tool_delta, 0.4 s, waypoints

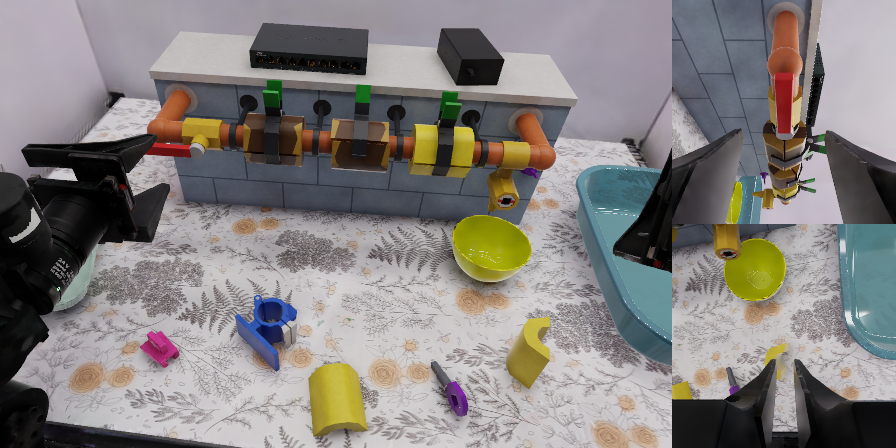R 290 294 292, 5 60 80, 98 13 -17, 16. L -206 325 425, 9 2 100, -1 -100 2, 69. Camera 519, 3 69 72, 100 -4 0

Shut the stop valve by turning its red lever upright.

R500501500500500501501 L504502500499501499501
